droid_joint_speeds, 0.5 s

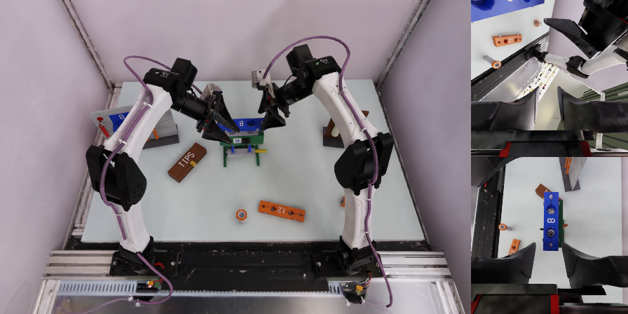R joints 20 120 125 -76 -51 -64, 382 -50 246, -6 80 -59, 100 7 -1, 58. L joints -19 108 109 -77 61 -36, 279 39 310, -18 -87 -47, 23 -50 84, 38. Camera -179 16 960, 51 2 -86, 1 -100 -1

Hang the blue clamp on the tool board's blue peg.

[0.05, 0.02, 0.01, 0.05, 0.02, 0.07, 0.30, 0.00, 0.00, 0.00, 0.00, 0.00, 0.00, 0.55]
